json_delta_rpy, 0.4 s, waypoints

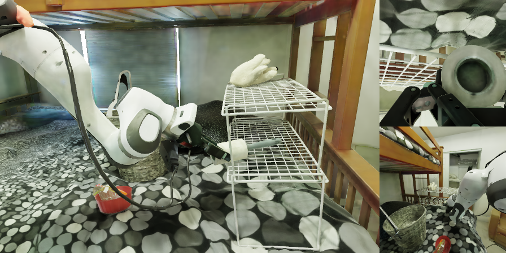R 748 59 185, 77 -28 -57, 34 94 0, 63. Camera 227 -480 506, 56 77 -30, 81 -59 -2

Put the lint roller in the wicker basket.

{"arm": {"position": {"x": -33.1, "y": 10.7, "z": 29.9}, "rotation": {"roll": -0.1, "pitch": 0.0, "yaw": -0.1}, "grip": 0.26}}
